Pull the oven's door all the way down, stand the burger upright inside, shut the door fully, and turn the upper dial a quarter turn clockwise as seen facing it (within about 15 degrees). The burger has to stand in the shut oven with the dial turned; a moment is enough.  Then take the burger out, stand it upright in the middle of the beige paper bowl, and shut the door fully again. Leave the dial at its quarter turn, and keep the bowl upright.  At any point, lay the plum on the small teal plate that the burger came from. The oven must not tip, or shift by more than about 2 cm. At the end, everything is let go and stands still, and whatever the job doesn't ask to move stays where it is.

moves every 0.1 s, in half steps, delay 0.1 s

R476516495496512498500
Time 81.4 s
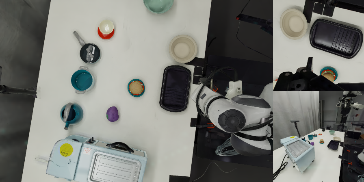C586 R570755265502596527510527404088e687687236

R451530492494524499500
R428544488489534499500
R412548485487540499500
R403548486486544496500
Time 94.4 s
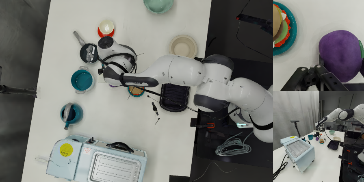C586 R473839289502594466400500494064e576731272

R496502498498500499518
R498502499498500499510
hold
R503460508
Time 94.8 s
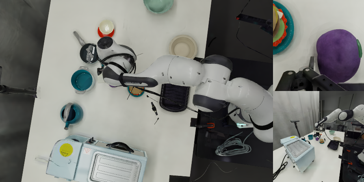C586 R472840289501594466400499494082e576732273

R502418519
R504396515
R507386508
R513390495
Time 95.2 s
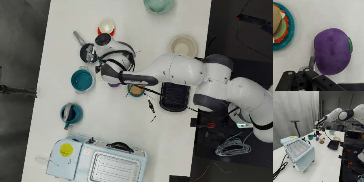C586 R471832291501594466400499493083e576731273

R517398483
R518430484
R519458487
R520482490500504496500
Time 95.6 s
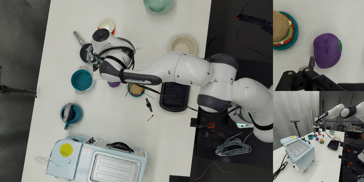C586 R470818290501594466400498492083e578725272

R521494492500504496500
R519498491
R516498494
R511496496
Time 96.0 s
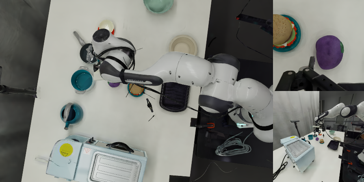C586 R472817289502594465400500494083e579723272

R504496500
hold
R496502503
R494504504
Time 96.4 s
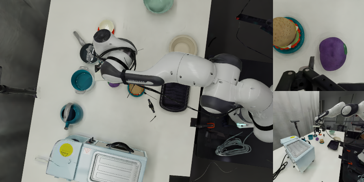C586 R473816289503594465400501494083e580721271

R494504504
R495504502
R495502502
R496502503
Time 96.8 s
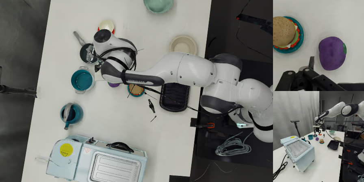C586 R473817289502594466400500494083e580721271

R497502501
R497502501
R497502501
R497502501
R497502501
R497502501
R497502501
R497502501
R497502501
R497502501
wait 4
R502484477497488512500
R509470453492476521500
R518454429488466530493
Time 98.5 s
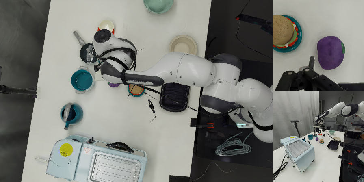C586 R472817289500594466400498492083e580721271

R533442411485462533493
R544432406484460534491
R553430406484460534500
R557432407484460534493
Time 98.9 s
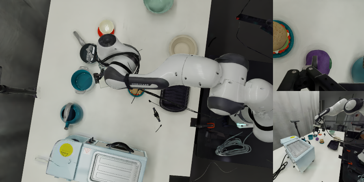C586 R470811279492591460405481474074e584713270

R558436408486460535500
R558440408486460535493
R556442409486460535500
R555444411488460536493
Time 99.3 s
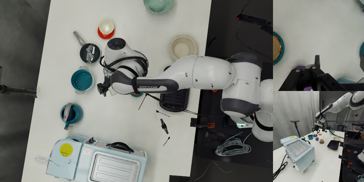C586 R474801265485585450419460456065e592703268

R552444412488460536500
R551444414488460536493
R551444414488462536500
R551444415487462538493
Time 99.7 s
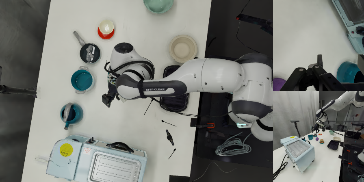C586 R476794254482580442436446446059e597698267

R550444417489462539500
R550446417489462537494
R552446418489462537500
R552444416488460536493
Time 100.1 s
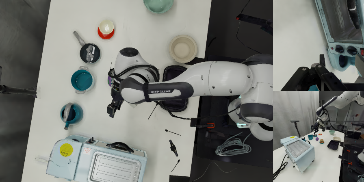C586 R479785241479571433462431439050e602693265

R552444416488460536500
R546458440491472524500
R538474465493484514500
R534486483497492507500
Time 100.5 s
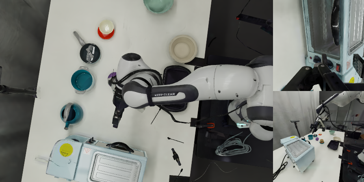C586 R482779231481565427482424437047e605691263

R531492490496496503500
R530494492
R529492489
R526494492
